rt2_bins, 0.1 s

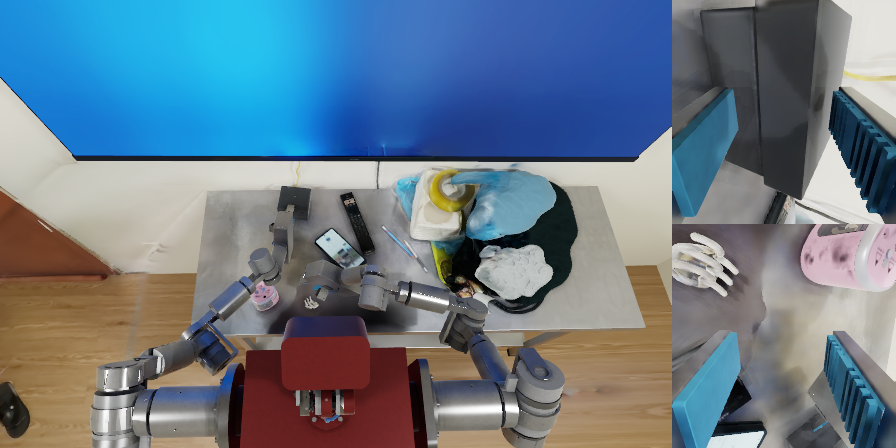R 357 48 107, 17 56 -81, 21 78 58, 44. L 613 118 55, 88 -12 -45, 45 -5 89, 46. Camera -36 -6 1311, 44 -2 -90, -2 -100 1

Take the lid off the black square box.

0 128 128 128 128 128 128 101 129 127 129 128 128 128 101
